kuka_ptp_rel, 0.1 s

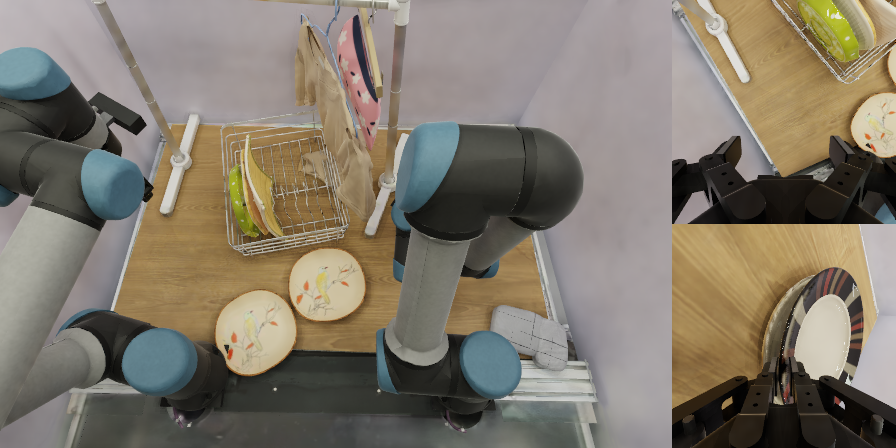R joints -184 -65 148 -208 -115 -58, 437 -303 48, 49 -45 -74, 53 -52 67, 10. L joints -197 -123 114 -84 -86 14, 300 376 358, 8 5 -100, -50 -86 -9, 85. Camera -118 -35 981, 47 2 -88, 1 -100 -1

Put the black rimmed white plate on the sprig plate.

R: PTP_REL {A1 0.12, A2 -0.41, A3 0.15, A4 0.25, A5 0.05, A6 -0.09}
R: GRIP(26.4)
